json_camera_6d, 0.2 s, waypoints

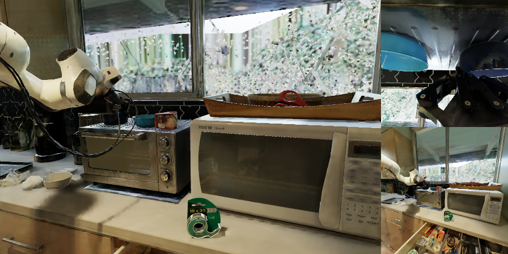R -270 -59 1051, 31 49 82, -93 -3 37, 6. Camera 412, -3 -99 -16
{"arm": {"position": [-0.270, -0.059, 1.051], "rotation": [-0.206, 0.873, -0.441, -0.928, -0.031, 0.371], "gripper": 0.006}}

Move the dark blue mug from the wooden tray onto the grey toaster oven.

{"arm": {"position": [-0.269, -0.058, 1.057], "rotation": [-0.208, 0.874, -0.439, -0.926, -0.032, 0.375], "gripper": 0.000}}
